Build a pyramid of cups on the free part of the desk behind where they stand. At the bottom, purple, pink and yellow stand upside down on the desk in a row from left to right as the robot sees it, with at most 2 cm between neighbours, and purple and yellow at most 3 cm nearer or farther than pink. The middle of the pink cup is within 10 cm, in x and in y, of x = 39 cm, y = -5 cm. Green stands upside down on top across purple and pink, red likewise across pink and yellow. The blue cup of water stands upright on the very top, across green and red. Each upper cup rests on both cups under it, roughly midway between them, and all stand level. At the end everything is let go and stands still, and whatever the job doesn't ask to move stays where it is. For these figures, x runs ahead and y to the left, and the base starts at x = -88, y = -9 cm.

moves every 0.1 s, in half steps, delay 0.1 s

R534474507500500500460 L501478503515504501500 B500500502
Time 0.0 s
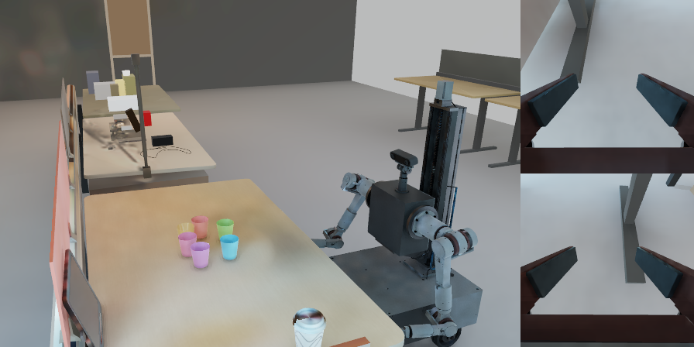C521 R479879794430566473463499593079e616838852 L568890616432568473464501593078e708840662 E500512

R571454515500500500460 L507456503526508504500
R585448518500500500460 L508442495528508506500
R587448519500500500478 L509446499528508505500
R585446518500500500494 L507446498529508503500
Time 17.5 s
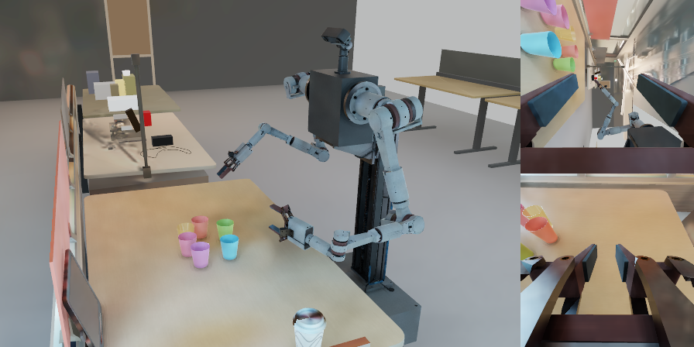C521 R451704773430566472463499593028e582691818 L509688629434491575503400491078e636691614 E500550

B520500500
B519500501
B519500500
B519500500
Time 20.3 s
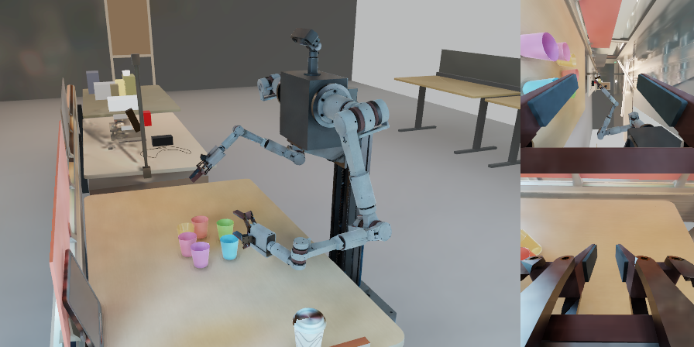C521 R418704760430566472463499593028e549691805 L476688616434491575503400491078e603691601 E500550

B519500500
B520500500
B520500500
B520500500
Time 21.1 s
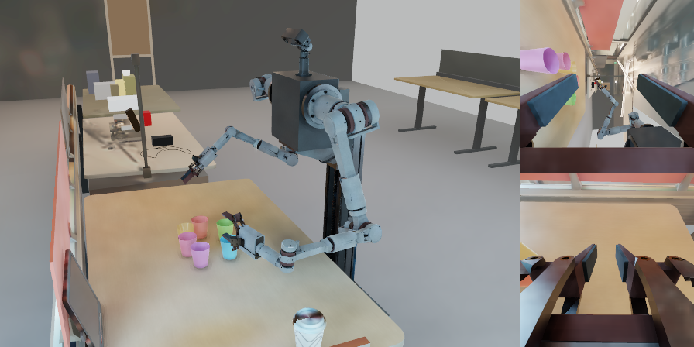C521 R409704757430566472463499593028e540691801 L466688613434491575503400491078e594691598 E500550

B519500500
B520500500
B520500500
B520500500
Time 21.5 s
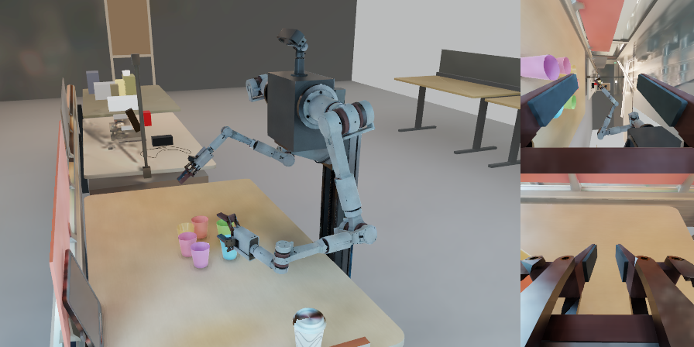C521 R404704755430566472463499593028e535691800 L462688611434491575503400491078e589691596 E500550

B520500500
B519500500
B519500500
B519500500
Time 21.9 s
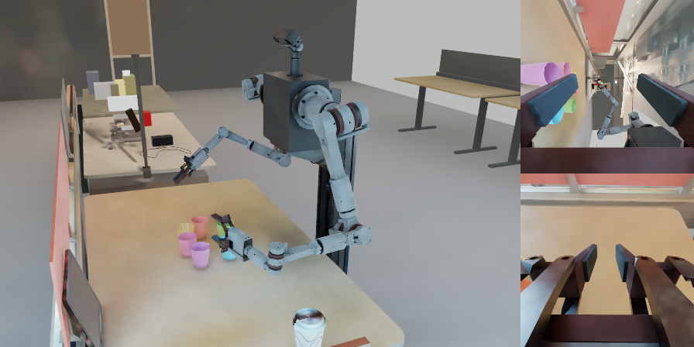C521 R399704753430566472463499593028e530691798 L457688609434491575503400491078e585691594 E500550

B520500500
B520500500
B520500500
B520500500
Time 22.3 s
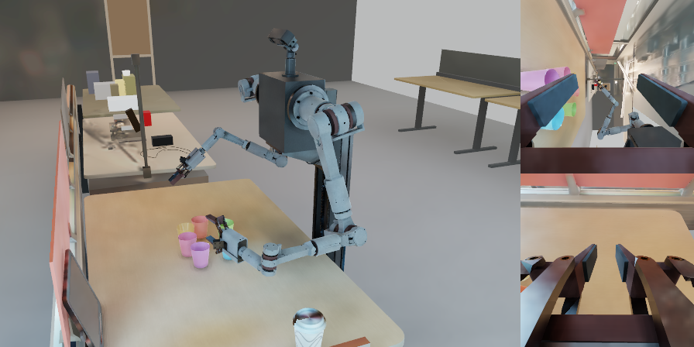C521 R395704752430566472463499593028e526691796 L453688608434491575503400491078e581691593 E500550

B520500500
B519500500
B514500500
B509500500
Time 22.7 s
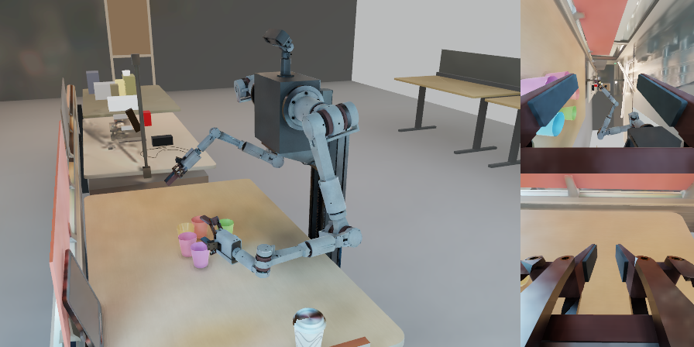C521 R390704750430566472463499593028e521691794 L448688606434491575503400491078e576691591 E500550

hold
hold
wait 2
R500502489496500499500e499500497
R502506458490500494500e487504489
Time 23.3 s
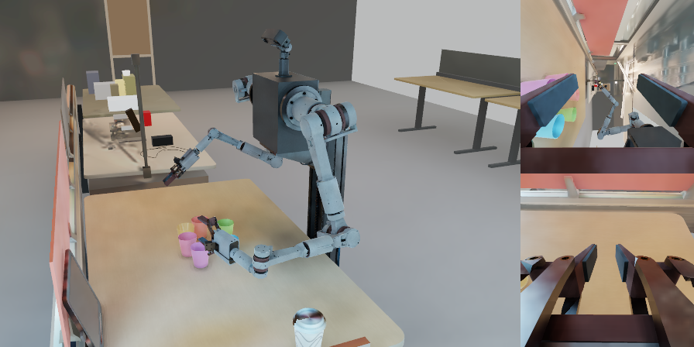C521 R389704749430566472463500593028e519691793 L447688605434491575503400491078e574691590 E500550

R507512415481496488500e472508478
R515514375473492481500e459512469
R523514337467490474500e441514458
R533506309467488470500e428514448
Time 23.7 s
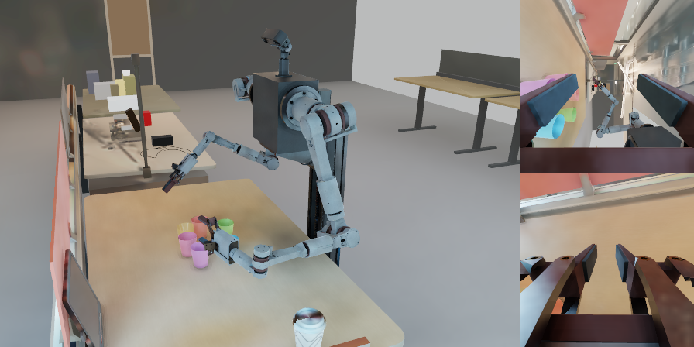C521 R392708728439568459461519590028e513693788 L447688605434491575503400491078e574691590 E500550

R553502293469486464500e417510442
R570492287474484462500e411506437
R587490292482480459500e402500432
R602488304491480458500e396492430
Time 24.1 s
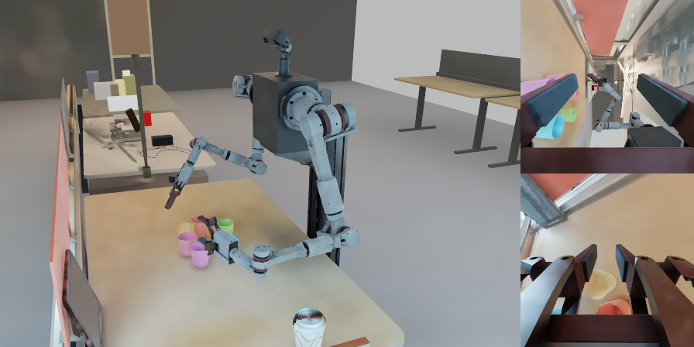C521 R405709685465572440464549579028e496694776 L446688605434491575503400491078e574691590 E500550

R609492330501482460500e396484430
R610500360510484463500e398476432
R601510394520488469500e399468435
R587520426528492477500e402460436
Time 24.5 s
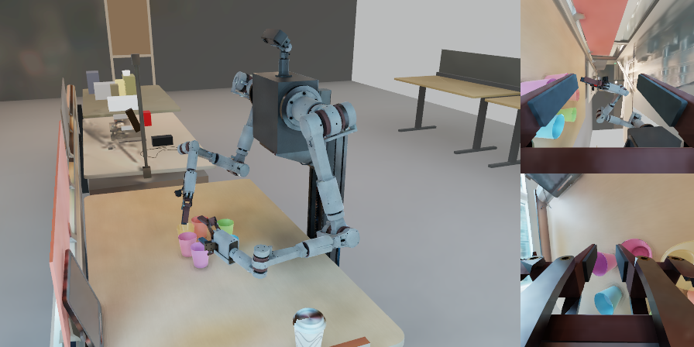C521 R426710655493578438471558576028e477692764 L446688605434491575503400491078e574691590 E500550

R567524455534496483500e408454439
R543528482539502489500e417450444
R522530500538508496500e423448449
R502526511536510501500e435450458
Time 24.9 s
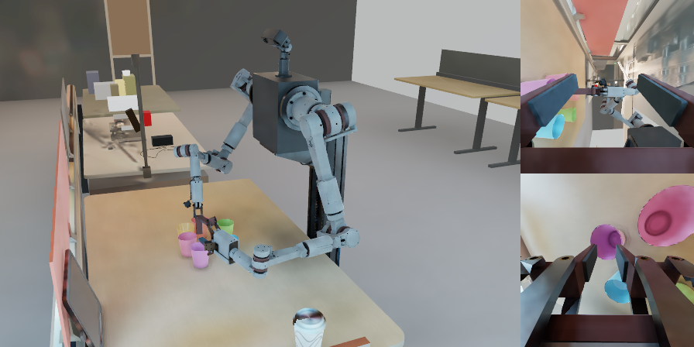C521 R442716645507592463480538590028e457682750 L446688605434491575503400491078e574691590 E500550

R490522520533512504500e445454464
R484514519526512506500e457462473
R483508517519510505500e469472481
R487504510511506504500e483482489
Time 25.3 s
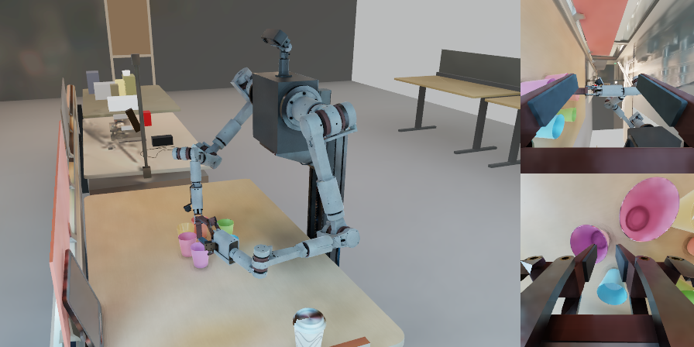C521 R441721649503599483488517598028e446673743 L447688605434491575503400491078e574691590 E500550

R495500502e493494497
hold
hold
hold
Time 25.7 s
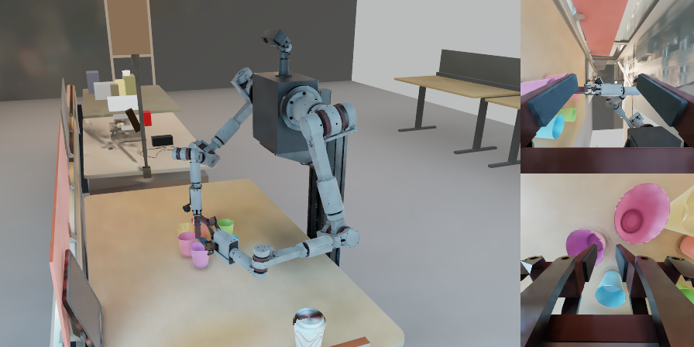C521 R440721650501599486489514599028e444672742 L447688605434491575503400491078e574691590 E500550

hold
R505508493
R511518489
R513518490498498499500
R507520494
R501524496e489496506
